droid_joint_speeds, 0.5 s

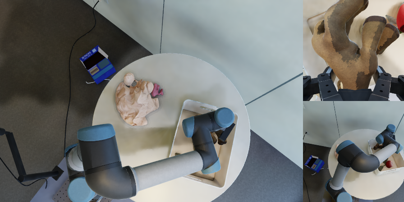R joints -219 -64 86 -113 -90 51, 588 -306 147, 0 0 -100, -100 -1 0, 57. Camera 302 -170 1263, 20 15 -97, 59 -81 0

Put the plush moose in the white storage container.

[0.00, 0.12, 0.13, -0.25, 0.00, 0.00, 0.78]
